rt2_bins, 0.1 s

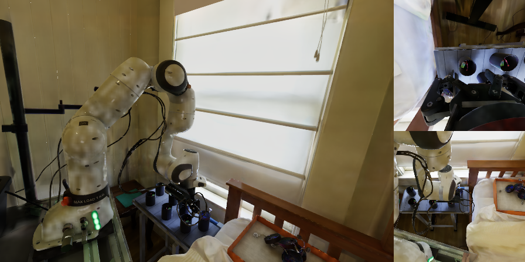R 400 -26 -48, 0 0 -100, -25 97 0, 88. Camera -13 -613 556, 59 78 -22, 81 -58 7

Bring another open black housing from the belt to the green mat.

0 128 128 121 127 129 128 17
